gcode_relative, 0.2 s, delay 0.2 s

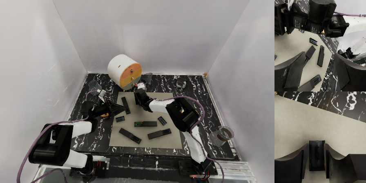R 472 9 28, 80 21 -56, 26 -97 0, 33. L 300 117 186, 45 -89 1, -61 -30 73, 60. Camera -81 8 817, 62 2 -78, -1 -100 -3

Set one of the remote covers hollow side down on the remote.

T1 G91 G1 X0.3 Y-0.2 Z12.9 A0.5 B-0.7 C-0.2 S18.5
T2 G91 G1 X0.0 Y0.0 Z0.0 A0.0 B0.0 C0.0 S60.2
